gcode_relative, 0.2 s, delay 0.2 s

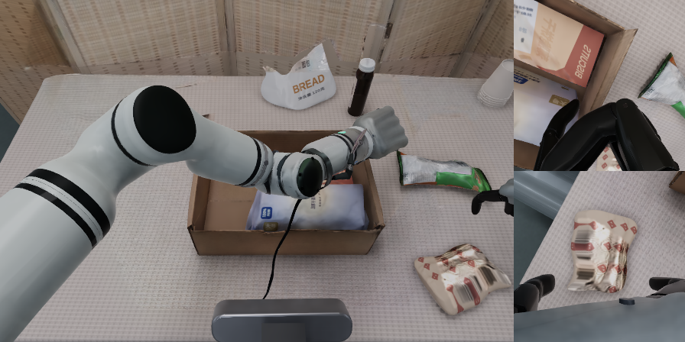R 303 -380 146, -26 25 -93, 85 51 -10, 88, tips -6 85 134, -14 157 140, -19 80 84, -35 83 78, -48 85 62. L 474 -181 138, 2 -5 -100, 43 -90 6, 45, tips 28 93 120, 51 130 137, 34 80 72, 52 83 65, 65 78 56. Camera 12 11 713, 59 4 -81, 3 -100 -3

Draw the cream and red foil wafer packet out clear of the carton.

T1 G91 G1 X0.0 Y0.0 Z0.0 A0.0 B0.0 C0.0 S95.0
T2 G91 G1 X-1.3 Y1.8 Z5.1 A-0.3 B-0.2 C0.3 S62.8
